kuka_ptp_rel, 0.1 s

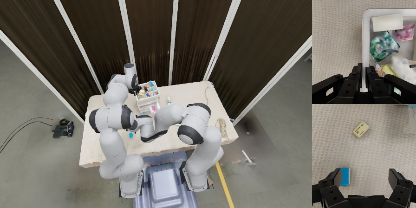R joints 29 11 26 -135 -49 154 39, 339 199 130, 37 8 -93, 21 -98 0, 69. L joints 6 17 -13 -105 4 121 -68, 624 182 227, 0 1 -100, 25 -97 -1, 5. Camera -195 40 1248, 56 -3 -83, -8 -100 -2

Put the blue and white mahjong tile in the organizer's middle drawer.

R: PTP_REL {A1 1.17, A2 0.84, A3 -0.33, A4 0.52, A5 -1.66, A6 -0.23, A7 2.10}
L: GRIP(0.0)
